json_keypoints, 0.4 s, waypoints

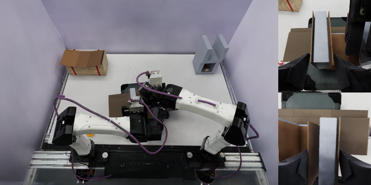R 235 -31 208, 70 10 -71, 13 -99 -1, 59. L 173 59 212, 96 8 -28, 9 -100 0, 58. Camera -203 21 949, 54 2 -84, 0 -100 -2
{"right": {"points": [151.0, -42.7, 292.3, 230.0, 8.2, 208.0, 240.1, -70.1, 207.1]}, "left": {"points": [58.2, 49.1, 245.2, 176.5, 20.3, 212.0, 169.7, 98.1, 212.1]}}

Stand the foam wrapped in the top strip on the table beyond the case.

{"right": {"points": [151.5, -46.8, 300.3, 231.8, 5.8, 218.4, 241.2, -71.6, 215.0]}, "left": {"points": [58.2, 48.2, 245.3, 176.9, 19.8, 213.4, 169.9, 97.2, 213.0]}}
